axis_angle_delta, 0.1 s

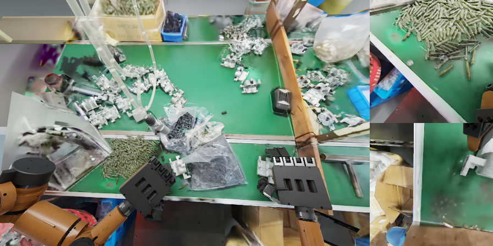R 276 -391 37, -1 -9 -100, -79 61 -5, 101, tips -94 -61 159, -140 -167 149, -117 -189 146, -38 -91 42, -19 -109 35. L 230 72 19, 8 17 -98, 99 -16 5, 31, tips -96 80 143, -90 108 146, -67 125 146, -37 91 43, -18 109 35. Camera 262 -51 658, 34 4 -94, 3 -100 -3

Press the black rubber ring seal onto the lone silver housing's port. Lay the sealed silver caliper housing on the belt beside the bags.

right position: 0.0 0.0 0.0; rotation: -0.60 -0.49 -0.63 0.1; gripper: 10.0; thumb: 0.0 0.0 0.0; index: 0.0 0.0 0.0; middle: 0.0 0.1 0.0; ring: 0.0 0.0 0.0; little: 0.0 0.0 -0.1
left position: 0.0 0.0 0.0; gripper: 3.0; thumb: 0.1 0.0 0.0; index: 0.0 0.0 0.0; ring: 0.0 0.0 -0.1; little: 0.0 0.0 -0.1
